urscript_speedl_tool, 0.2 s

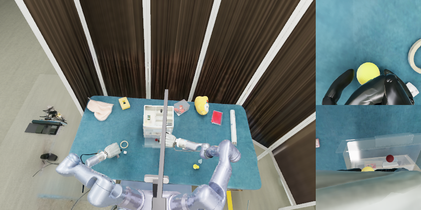R 76 1205 546, -5 94 34, -99 -8 7, 19, tips -4 98 107, -20 119 135, -23 80 86, -37 79 75, -49 78 59. L -292 1334 501, -2 100 -2, 87 3 50, 45, tips 26 89 116, 45 129 135, 40 80 83, 47 80 63, 64 78 56. Camera 1352, 2 82 57, 100 -2 0

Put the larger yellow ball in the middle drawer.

speedl(in_tool([0.006, 0.093, 0.075, -0.01, -0.03, -0.05]), a=5) # right
rq_move(232) # right
set_thumb([0.000, 0.000, 0.000]) # right
set_index([0.000, 0.000, 0.000]) # right
set_middle([0.000, 0.000, 0.000]) # right
set_ring([0.000, 0.000, 0.000]) # right
set_little([0.000, 0.000, 0.000]) # right
speedl(in_tool([-0.003, 0.002, -0.003, 0.01, 0.00, 0.00]), a=5) # left
rq_move(200) # left
set_thumb([-0.009, 0.012, -0.023]) # left
set_index([0.000, -0.039, -0.009]) # left
set_middle([0.000, 0.000, 0.000]) # left
set_ring([0.000, 0.000, 0.000]) # left
set_little([0.000, 0.000, 0.000]) # left
